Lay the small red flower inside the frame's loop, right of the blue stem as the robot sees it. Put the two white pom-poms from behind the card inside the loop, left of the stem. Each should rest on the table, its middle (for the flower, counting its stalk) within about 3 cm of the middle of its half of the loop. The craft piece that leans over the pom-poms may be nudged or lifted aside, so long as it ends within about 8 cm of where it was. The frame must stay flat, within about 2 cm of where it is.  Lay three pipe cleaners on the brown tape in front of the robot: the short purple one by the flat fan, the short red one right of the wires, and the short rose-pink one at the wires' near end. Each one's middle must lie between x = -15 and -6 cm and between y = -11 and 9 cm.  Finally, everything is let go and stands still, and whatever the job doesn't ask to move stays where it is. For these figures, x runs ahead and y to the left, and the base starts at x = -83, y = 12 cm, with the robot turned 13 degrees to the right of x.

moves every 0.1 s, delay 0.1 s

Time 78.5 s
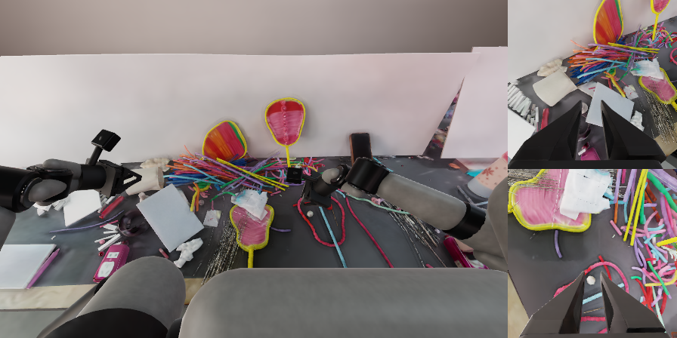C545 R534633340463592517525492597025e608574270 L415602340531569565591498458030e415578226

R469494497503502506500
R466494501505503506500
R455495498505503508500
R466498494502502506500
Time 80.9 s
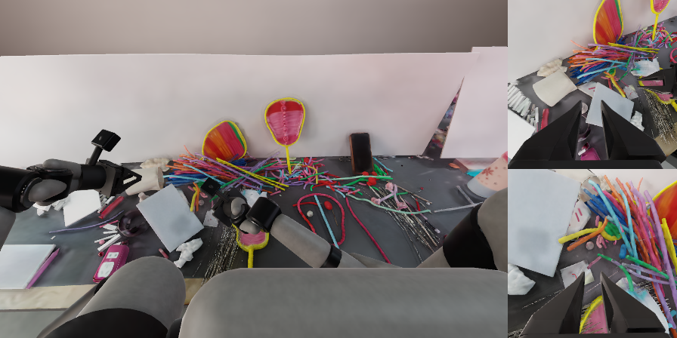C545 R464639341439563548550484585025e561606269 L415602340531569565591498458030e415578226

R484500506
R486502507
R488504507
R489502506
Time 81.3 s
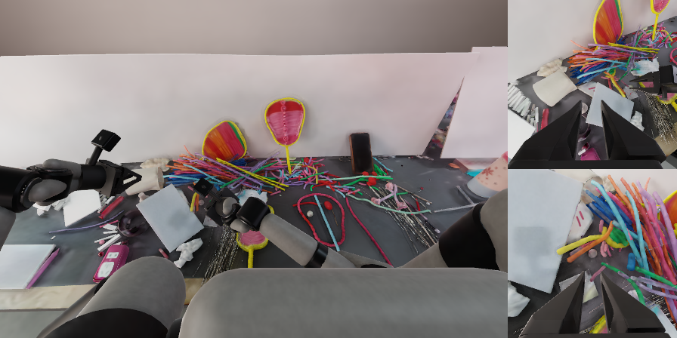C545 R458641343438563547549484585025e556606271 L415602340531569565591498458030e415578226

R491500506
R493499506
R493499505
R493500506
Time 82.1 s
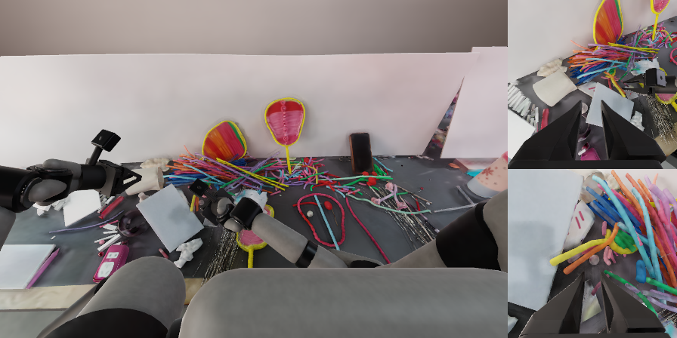C545 R454645345438563547550484585025e551605273 L415602340531569565591498458030e415578226

R498496502
R499496502
R498496502
R498496502
R498497501
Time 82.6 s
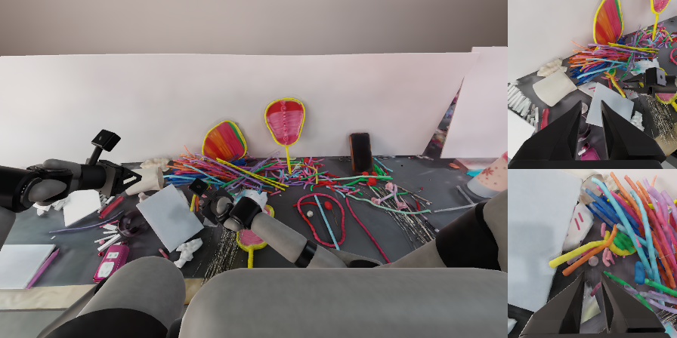C545 R454644346438562548550484585025e551605273 L415602340531569565591498458030e415578226

hold
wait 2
R498502501501500501500
R497504503
R498504502
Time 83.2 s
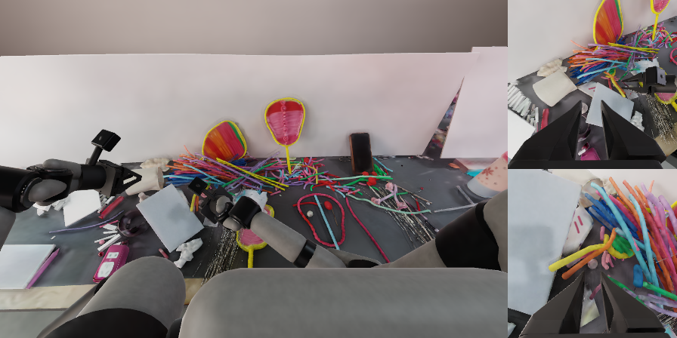C545 R453644347438561549550483585025e550605273 L415602340531569565591498458030e415578226

R497503502
R496503503
R497503502
R497503502
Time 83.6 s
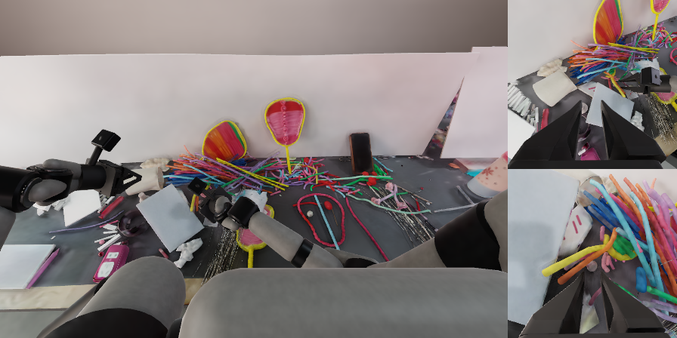C545 R452645348438561549550483585025e549605273 L415602340531569565591498458030e415578226

R496503502
R497503502
R497503502
R496504503
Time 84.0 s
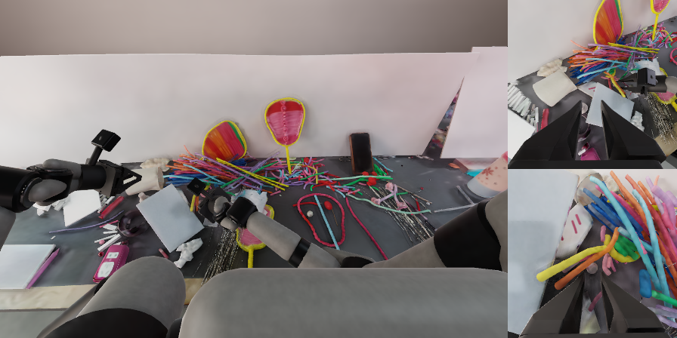C545 R451647349438561549550483585025e548604274 L415602340531569565591498458030e415578226

R496503502
R496502502
R495502503
R497502502
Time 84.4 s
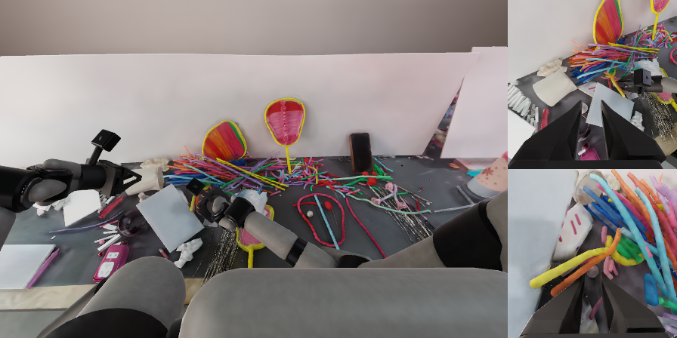C545 R450648350438561549550483585025e546604275 L415602340531569565591498458030e415578226

R499502501
R499503500
R500505500
R500504499
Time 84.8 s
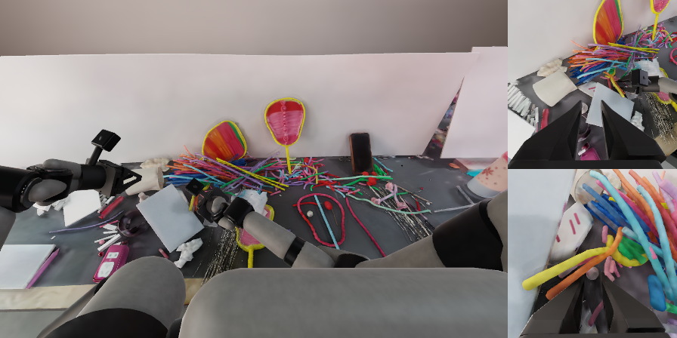C545 R449649350438561549550483585025e545604275 L415602340531569565591498458030e415578226

R501506499
R501507499
R502509498
R500500500500500500500
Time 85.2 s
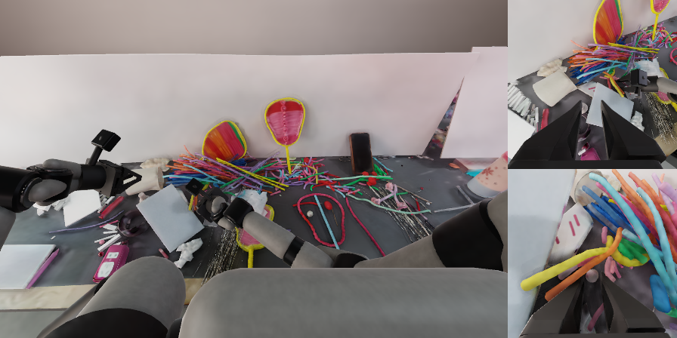C545 R448649351437560549550483585025e544604275 L415602340531569565591498458030e415578226

R500500500
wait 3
R500500500
R500499500500500500495
R500499500500500500495
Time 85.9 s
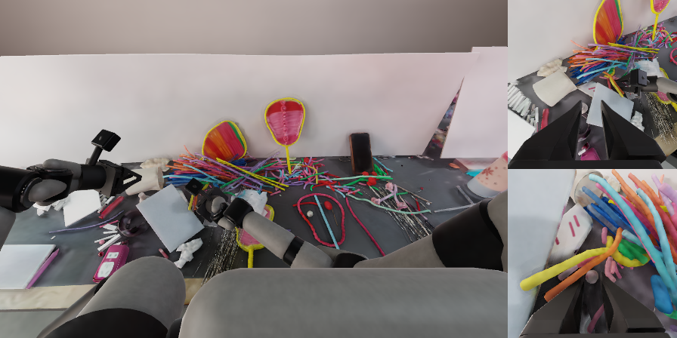C545 R448649351437559550550483585024e544604275 L415602340531569565591498458030e415578226

R500499500500500500492
R500499500500500500492
R500499499500500500492
R500499500500500500494
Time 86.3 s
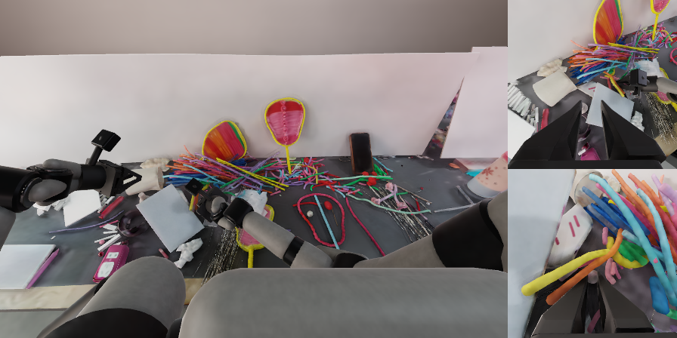C545 R448649351437559549550483585012e544604275 L415602340531569565591498458030e415578226

R500500499500500500495
R500500500500500500495
R500499500500500500495
R500499500500500500495
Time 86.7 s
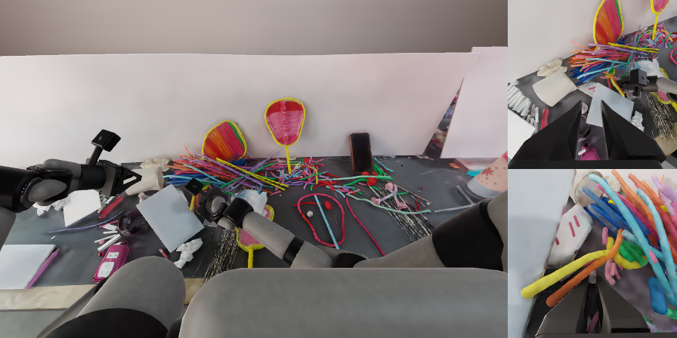C545 R448649351437559549550483585009e545604275 L415602340531569565591498458030e415578226

R506495496500500500506
R511490491
R516485487
R519489482
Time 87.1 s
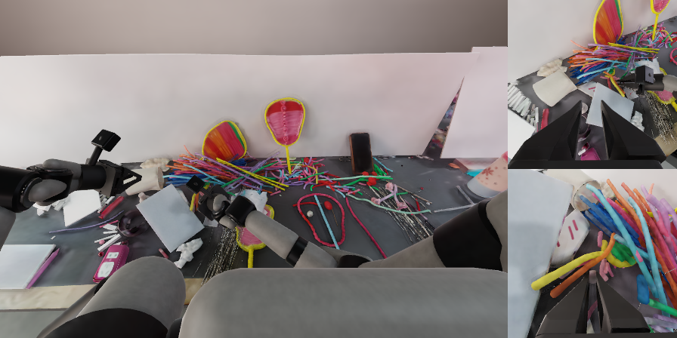C545 R450645350436559550550482584010e547604274 L415602340531569565591498458030e415578226

R526484479497500497500
R531479476495500494500
R534481481495500494500
R535487487496499495500
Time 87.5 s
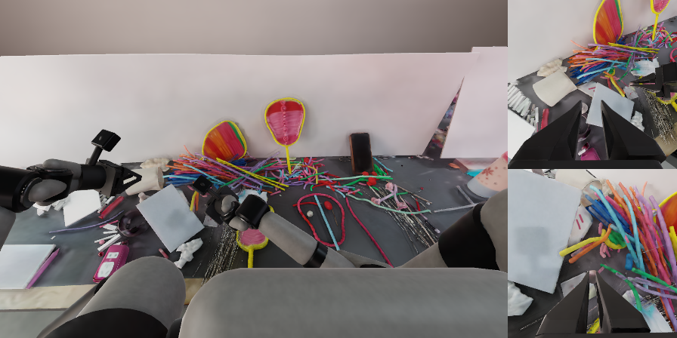C545 R460637342439564547550484585010e557605271 L415602340531569565591498458030e415578226

R537493490495499494500
R539497494495500493500
R539497498495500493500
R540499498494500493500
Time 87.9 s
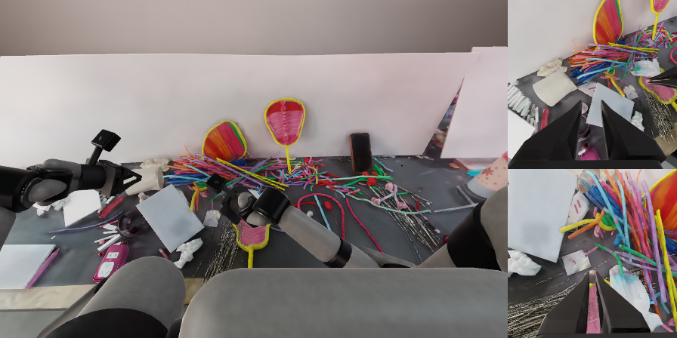C545 R474634338444572542548487587010e567604271 L415602340531569565591498458030e415578226

R540500498495500494500
R540500498496500494500
R540501498495499494500
R540500499495499494500
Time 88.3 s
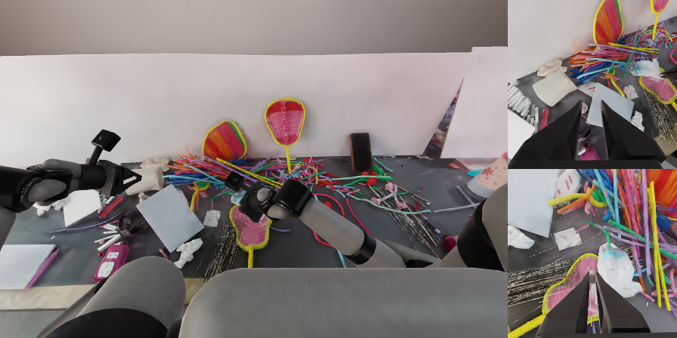C545 R489634337450579536547489588010e577600272 L415602340531569565591498458030e415578226

R541499500495500494500
R540500498495500494500
R540500498495500494500
R540500498495500494500e530474505
